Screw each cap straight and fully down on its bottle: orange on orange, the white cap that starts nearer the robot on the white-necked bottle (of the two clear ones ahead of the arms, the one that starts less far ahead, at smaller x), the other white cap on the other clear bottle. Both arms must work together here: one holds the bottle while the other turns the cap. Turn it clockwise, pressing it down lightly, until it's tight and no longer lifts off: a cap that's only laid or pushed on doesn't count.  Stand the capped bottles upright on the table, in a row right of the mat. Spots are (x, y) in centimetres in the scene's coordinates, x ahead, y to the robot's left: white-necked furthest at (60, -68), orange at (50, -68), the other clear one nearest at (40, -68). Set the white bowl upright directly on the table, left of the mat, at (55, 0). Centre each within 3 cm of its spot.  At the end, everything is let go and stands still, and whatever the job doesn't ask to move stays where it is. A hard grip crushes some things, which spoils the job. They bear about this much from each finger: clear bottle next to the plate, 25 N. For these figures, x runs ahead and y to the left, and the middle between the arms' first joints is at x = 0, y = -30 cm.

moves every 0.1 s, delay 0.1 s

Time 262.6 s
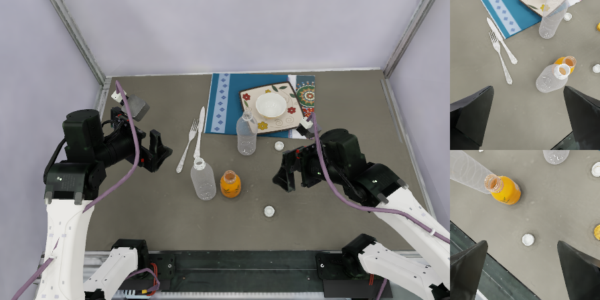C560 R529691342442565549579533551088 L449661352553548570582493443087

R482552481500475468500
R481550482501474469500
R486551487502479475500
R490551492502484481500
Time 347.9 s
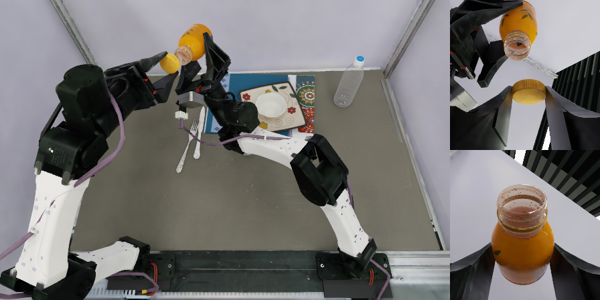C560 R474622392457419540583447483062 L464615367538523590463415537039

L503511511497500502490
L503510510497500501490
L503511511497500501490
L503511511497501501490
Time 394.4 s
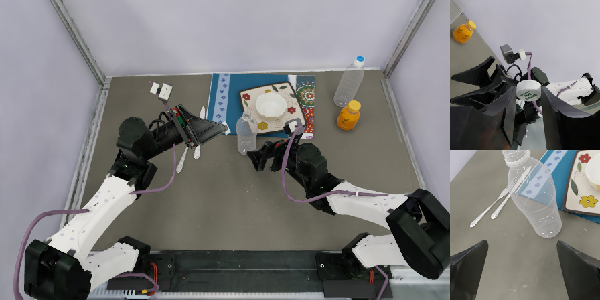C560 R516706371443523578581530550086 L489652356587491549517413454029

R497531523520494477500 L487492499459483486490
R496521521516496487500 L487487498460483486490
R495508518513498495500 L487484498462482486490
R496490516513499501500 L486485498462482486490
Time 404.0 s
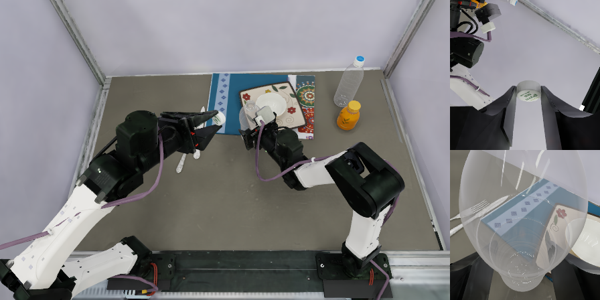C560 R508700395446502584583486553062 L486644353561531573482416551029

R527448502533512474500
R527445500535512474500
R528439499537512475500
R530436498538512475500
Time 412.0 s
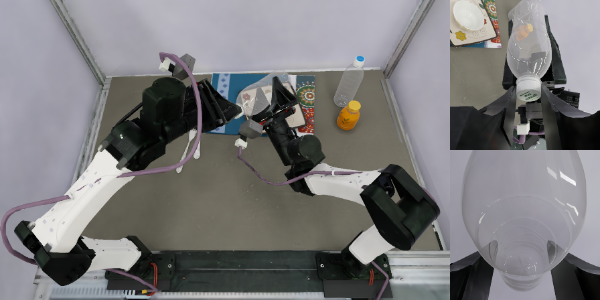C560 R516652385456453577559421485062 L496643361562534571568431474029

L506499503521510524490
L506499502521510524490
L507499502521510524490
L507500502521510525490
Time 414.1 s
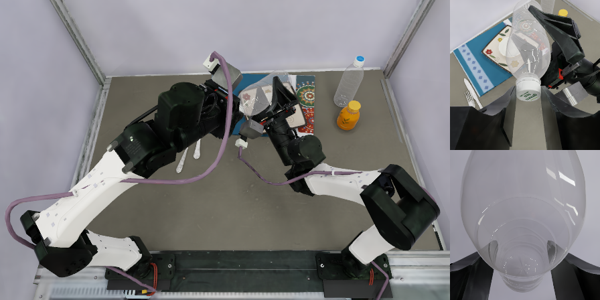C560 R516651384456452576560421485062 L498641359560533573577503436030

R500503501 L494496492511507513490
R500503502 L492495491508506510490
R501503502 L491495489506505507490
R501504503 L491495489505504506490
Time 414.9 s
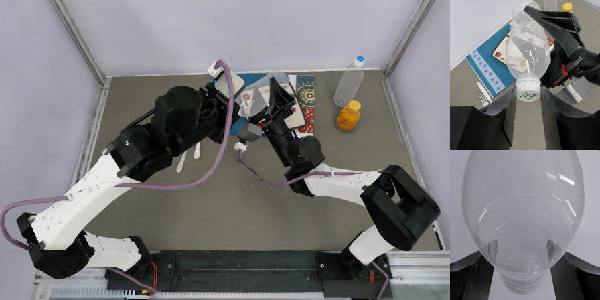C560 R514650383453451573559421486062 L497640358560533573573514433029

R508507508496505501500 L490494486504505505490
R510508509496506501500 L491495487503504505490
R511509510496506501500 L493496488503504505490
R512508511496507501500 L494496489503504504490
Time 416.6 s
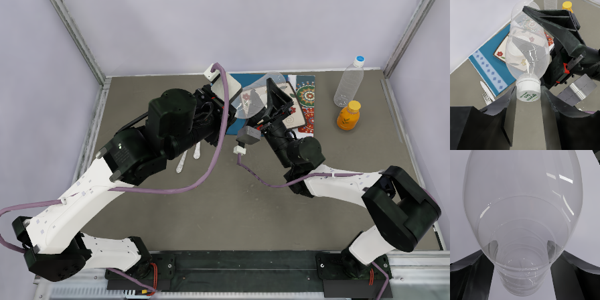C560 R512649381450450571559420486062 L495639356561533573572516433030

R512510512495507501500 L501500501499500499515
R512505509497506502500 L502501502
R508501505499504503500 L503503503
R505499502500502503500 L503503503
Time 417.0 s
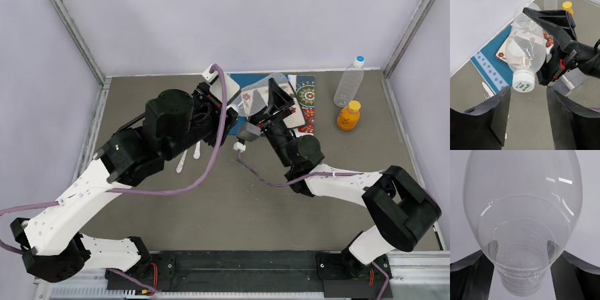C560 R514652384452455575557419487062 L494638355561532572571518432045

R504497501501502503500 L504503503498499498500
R504497501501501503500 L503503503
R503497500501501503500 L503503503
R510500506501501503500 L499501499494497494500
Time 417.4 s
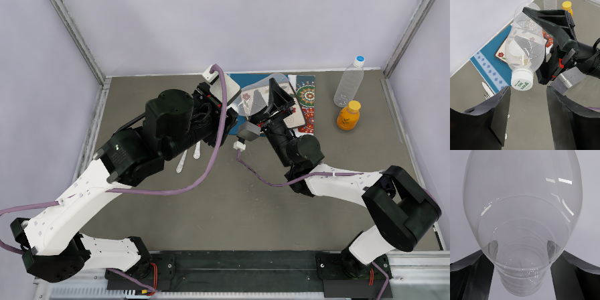C560 R514653384453456576557419487062 L494638355561532572571518432045

R516503512501501504500 L494499495490495490500
R534515517495500508500 L487497489483491481500
R546526518490497513500 L480494484477488475500
R556535510484494520500 L480499491473486471500
R560533503482492526500 L483509500471485471500
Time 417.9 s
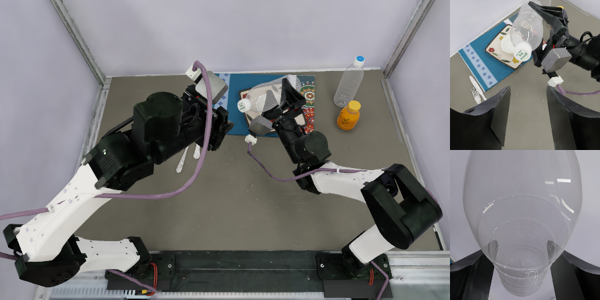C560 R526662391458463583557418492062 L490636351562531572576500435045

R560528496481490530500 L500530526475487479500
R558526494481489532500 L517549545479491487500
R555531496479489531500 L530557561484494493500
R552537497477488531500 L536556569489495494500
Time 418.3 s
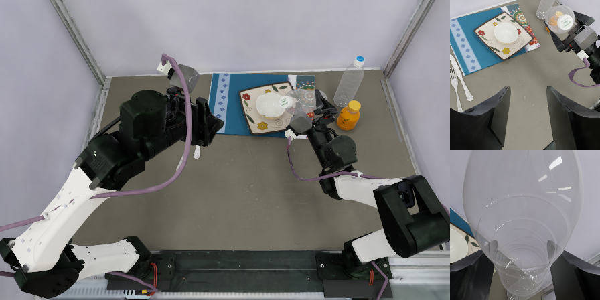C560 R550675393466474590574433508062 L486643356558536573582475448045

R550540498476487530500 L535549571493496494500
R548541497476486530500 L533543571496495493500
R547542497477486530500 L531539572497495493500
R544547498475485530500 L530541572498495493500
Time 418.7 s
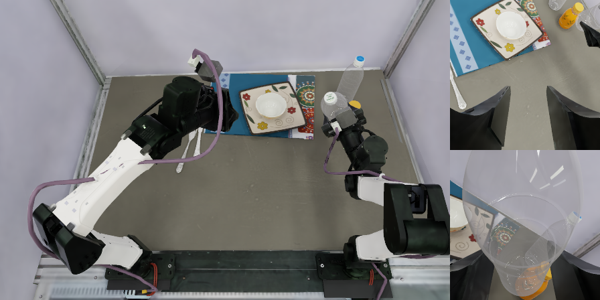C560 R576690393471489595590462523062 L495664377554545571584471455045

R541549499475485529500 L529543572497495494500
R541542501478485527500 L528539574498494494500
R528534504486486521500 L528533575499494493500
R516534504492488515500 L527531576500493493500
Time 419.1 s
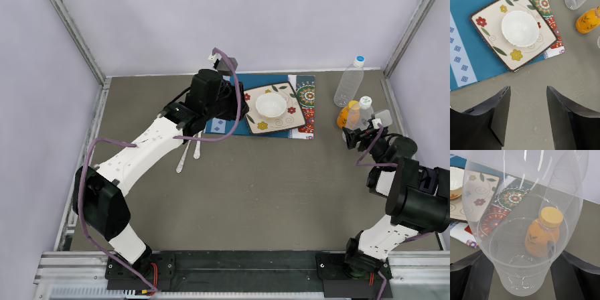C560 R594709393467507594594496533062 L503682396550551570586470459045

R500531502497489509500 L525535574499493493500
R493522504503491503500 L524539573498493494500
R495505507508493499500 L522543566498493494500
R497500508508495498500 L519546559498494495500
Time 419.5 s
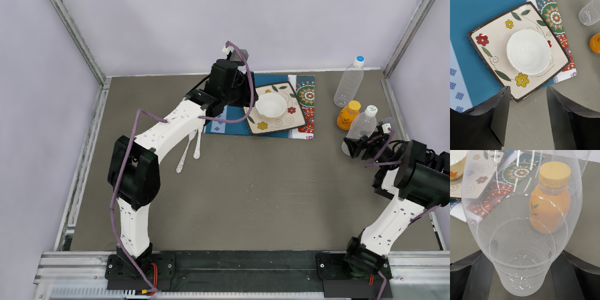C560 R595722392460510591592507539062 L510695416548552571588469464045

R499502507505497499500 L514544544499495495500
R499503506503498500500 L511540535500496495500
R500503505 L507530525501496495500
R500503505 L506519523502496494500
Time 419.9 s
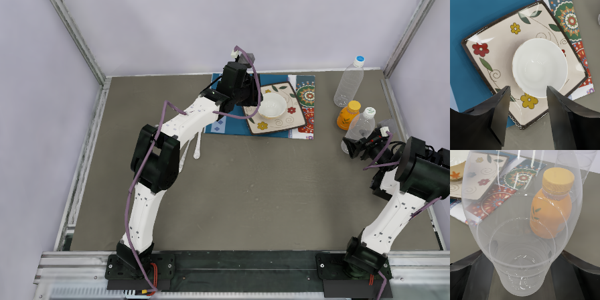C560 R594722392459507591591503541062 L514709424546555569589469466045

R500503505 L504507520503496494500
R500503505 L502501518503496494500
R500503504 L501499515503496494500
R501503504 L499500514502496494500
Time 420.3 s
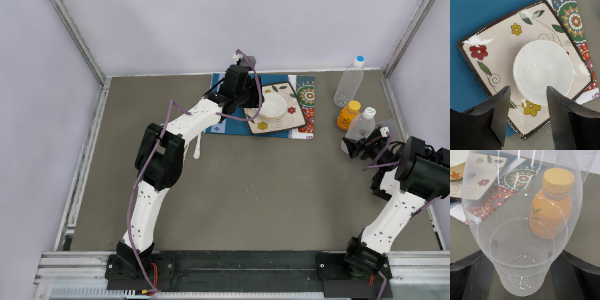C560 R594722392459507591591503541062 L515712426547554570588468466045

R501503504 L499502513501496495500
R501503504 L498504512500496495500
R500503505 L498504511500496496500
R500503505 L498505512500496496500
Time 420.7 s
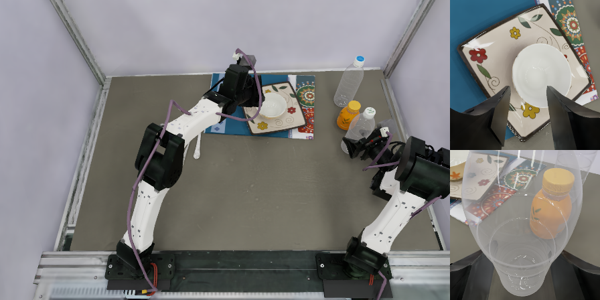C560 R594722392459507591591503541062 L515711426547553571588468465045

R500503505 L498504511500496496500
R501503504 L498504512500496496500
R500503504 L498504512500496496500
R500503504 L497505512500496496500
R500503504 L497504512500496496500
R500503504 L498504512500496496500
R500503504 L498504511500496496500
R500503505 L498504511500496496500
R500503504 L498504512500496496500
R501503504 L498504512500496496500
R501503503 L497504512500496496500
R501503503 L498504512500496496500
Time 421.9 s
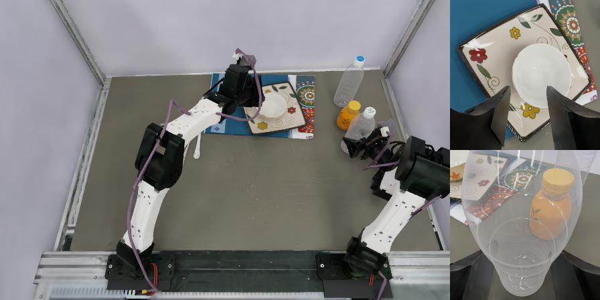C560 R594722393458506591591503542062 L515711426547553571588468465045

R501503503 L498504512500496496500
R501503503 L498504512500496496500
R500503503 L497504512500496496500
R500503503 L498504512500496496500
R500503503 L498504510500497496500
R501503502 L498504509500497497500
R501503502 L499503509500497497500
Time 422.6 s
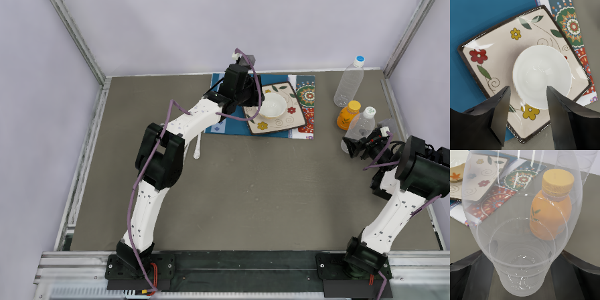C560 R594722393458506591591503542062 L515711427547552571588467466045

R501503502 L499504508500498497500
R501503502 L499504508500498497500
R501503502 L499505508500498497500
R501503502 L499505508500498497500
R501503502499500501526 L501512511500498497492
R501503502499500501526 L503519514500498498492
R501502502499500501521 L505529518500498498493
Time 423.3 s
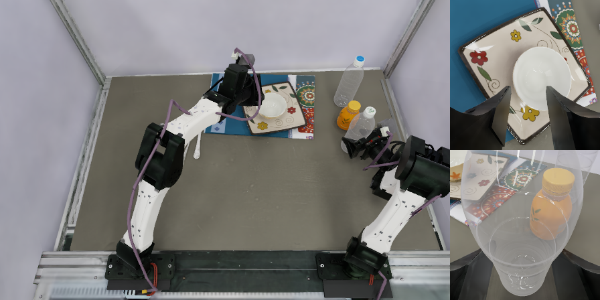C560 R594724393458508590591505542085 L516712428547552572588466466038

R501496503 L506535519500498498500
R506490494502500498500 L505534517500498498500
R511485485501500497500 L504529515500498497500
R515479473500500497500 L503518513501498497500
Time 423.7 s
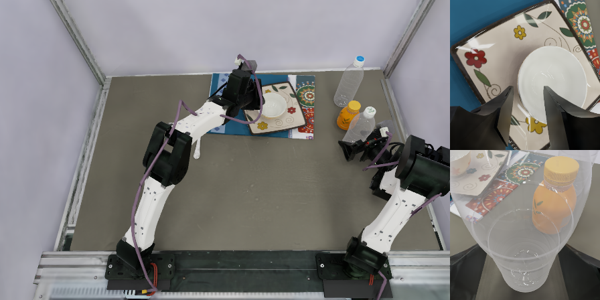C560 R594725392458509590591508541086 L517722430547554570588467467037

R517473463500499495500 L502510513502498496500
R512474465501497495500 L502506511503498496500
R506474469500496496500 L501503511502498496500
R500477473498495498500 L500504509502498497500
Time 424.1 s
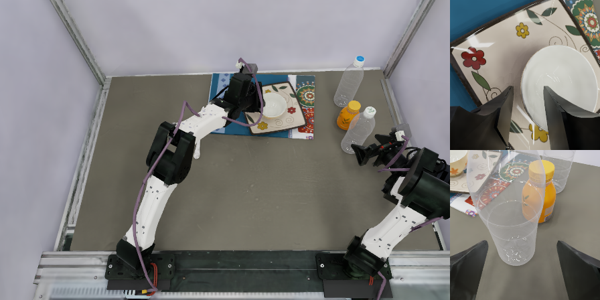C560 R602717384462511592592505538086 L518725432547553571588467467037

R498478475498495499500 L499506508500498497500
R497478477499495499500 L499506507500498497500
R496487483499496499500 L498506507500498498500
R495489488499496500500 L498506507500498498500
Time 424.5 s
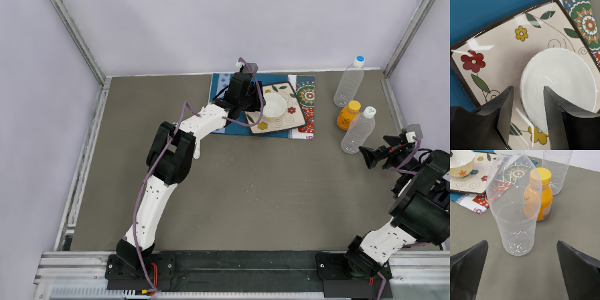C560 R604710377461513591592505539086 L518725432547552571588466466037

R496487492500496499500 L499506507500498498500
R497484494501497499500 L499506507500498498500
R500480496503497497500 L499506507500498498500
R501478498504497496500 L498506506500498498500
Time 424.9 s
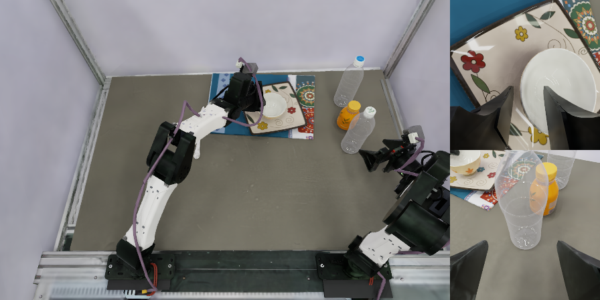C560 R602710374460515590591510539086 L518725432547552571588466466037

R502477499505497496500 L498506506500498498500
R502477499505498496500 L498505506500498498500
R501478499505498496500 L498504505500498498500
R501480500505497496500 L498503505
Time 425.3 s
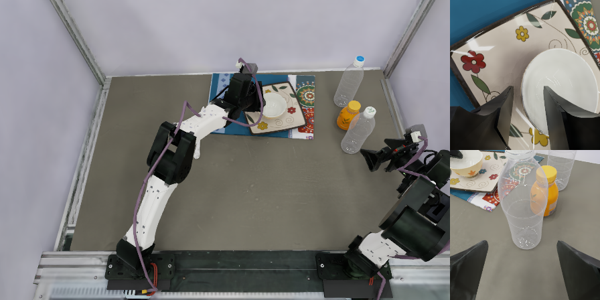C560 R603708374460515590591510539086 L518725433547552571588466467037

R501482501505497496500 L499503505
R502484501505497496500 L498504505
R502485501505498495500 L498503505
R502485501505498495500 L499504505
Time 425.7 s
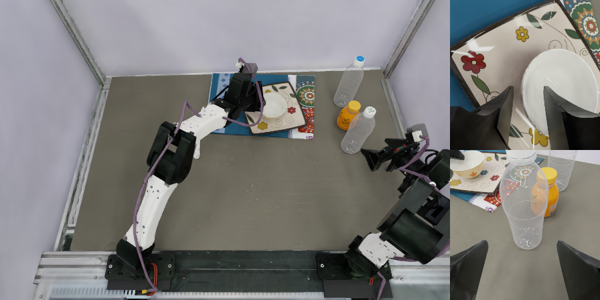C560 R603707373459516590591511540086 L518725433547552571588466467037

R502485502505498495500 L499503505
R502484502506498495500 L499503505
R502484502506498494500 L499503504
R502484502506498494500 L498502504
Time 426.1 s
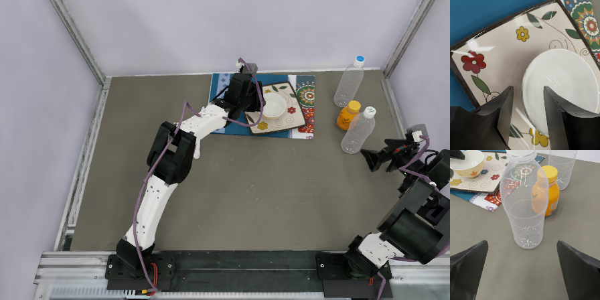C560 R602707373459516590591511539086 L518725433547552571588466467037

R502483502506498494500 L499503504
R502483502506498494500 L498503504
R502484502506498494500 L498503504
R502484502506498495500 L498503504
R502484503506498495500 L498503504
R502484502506498495500 L498503504
R502484502506498495500 L499503504
R502484503506498495500 L499504503
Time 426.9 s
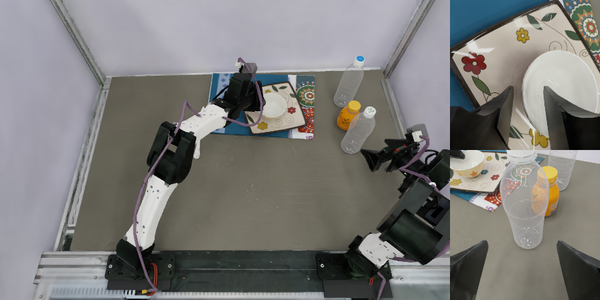C560 R602707373459516590591511540086 L518725433547551572588466467037

R502484503506498495500 L499504503
R502484502506498495500 L499503503
R502484502506498495500 L499503503
R502484503506498495500 L499503503
R502484503506498495500 L499503503
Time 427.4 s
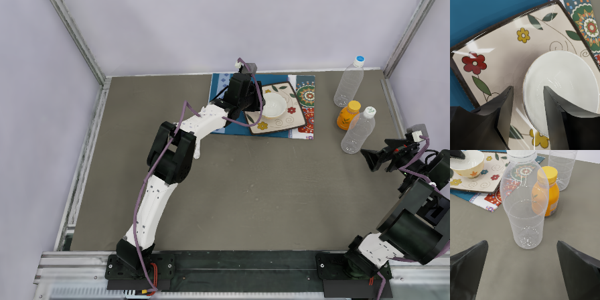C560 R602707373459516590591511540086 L518726433547551572588465467037

R502484502506498495500 L499502502
R502484502506498495500 L500501502
R502484503506498495500 L500500502
R502484503506498495500 L500501502
R502484502506498495500 L500501502500499499464
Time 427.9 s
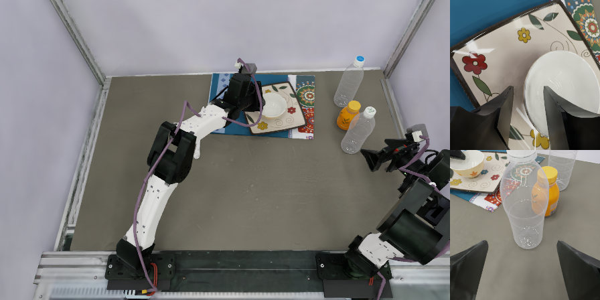C560 R602707373459516590591511540086 L518726433547551572588465468037

R502484503506498495500 L500501502500499499464
R502484503506498495500 L499501502500499499476
R502484503506498495500 L499501502
R502484502506498495500 L499501502
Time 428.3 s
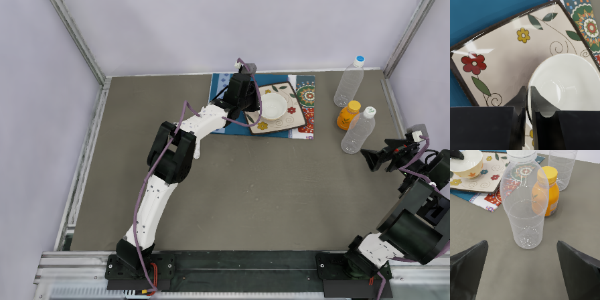C560 R602707373459516590591511540086 L518726433547551572588464467005

R502484502506498495500 L499501502
R502485502505498495500 L499501502
R502485502505498495500 L499501502
R502486502505498495500 L499501502
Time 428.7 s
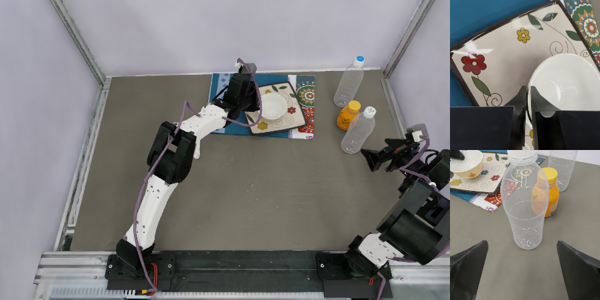C560 R603706373459515590591510540086 L518726433547551572588464467005

R501488502505498496500
R501489501504498496500 L500490501
R501489501504498496500 L500480501
R501490501504498496500 L495461501
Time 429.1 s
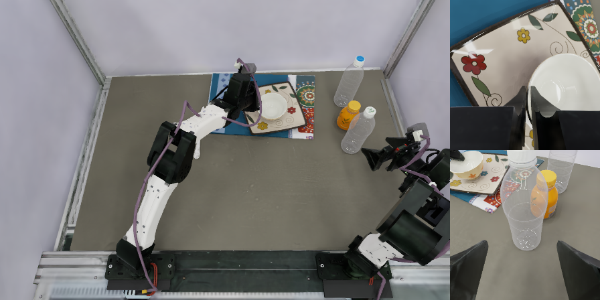C560 R603705373459515590591509540086 L518726434547552572588464468005

R501490501504498496500 L491442500
R501490501504498496500 L471436499502497499496
R501490501504499497500 L451433498503494498496
R501490501504499497500 L430440495504492498496
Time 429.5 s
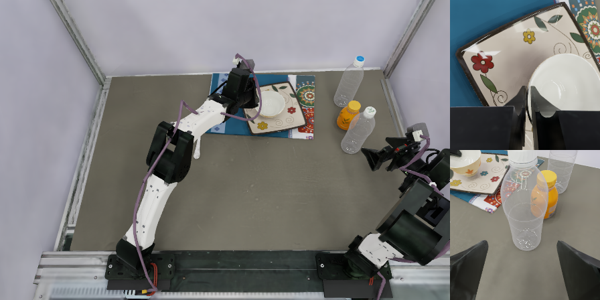C560 R603705373459515590591509540086 L514723434544556571590465472005

R502490501504499497500 L419444495506490497496
R501490501503499497500 L417451496508491496496
R501491501503499497500 L422457497510492496496
R501491501503499497500 L427461497511493496496
